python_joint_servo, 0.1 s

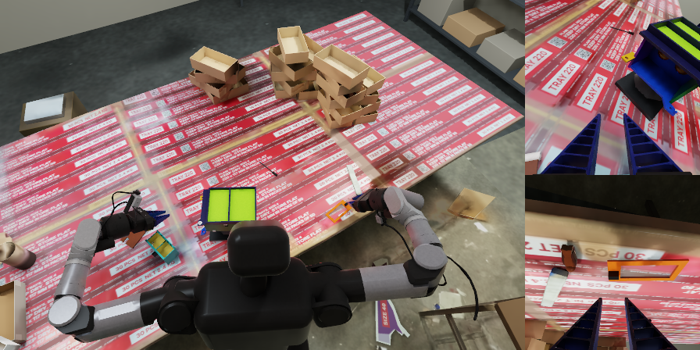R joints 14 -101 -11 -93 54 -51 -138, 401 -429 59, 41 29 -87, -59 81 0, 30. L joints 39 88 41 -101 -29 -59 -33, 357 337 151, 50 -72 -48, -67 -67 30, 30. Camera -200 -37 1220, 55 -1 -83, -6 -100 -3
right.servo_j([0.248, -1.763, -0.185, -1.626, 0.936, -0.882, -2.408])
right.gripper.move(0.030)
left.servo_j([0.685, 1.537, 0.715, -1.766, -0.505, -1.029, -0.578])
left.gripper.move(0.030)

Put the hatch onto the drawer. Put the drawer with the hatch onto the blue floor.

left.servo_j([0.744, 1.445, 0.805, -1.778, -0.581, -1.122, -0.523])
